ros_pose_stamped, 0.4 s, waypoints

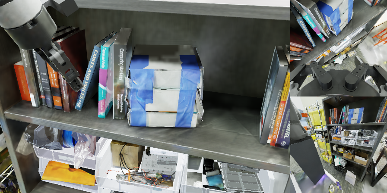R 463 -57 234, 45 -12 -89, -49 -86 -14, 85. Camera 45 -403 460, 82 34 -47, 38 -92 0
pose: {position: {x: 0.4631, y: -0.0566, z: 0.2336}, orientation: {x: -0.935, y: 0.262, z: -0.239, w: 0.005}}
gripper: {position: 0.0849}

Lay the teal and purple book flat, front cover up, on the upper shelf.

pose: {position: {x: 0.4855, y: -0.0595, z: 0.1972}, orientation: {x: -0.907, y: 0.172, z: -0.383, w: -0.021}}
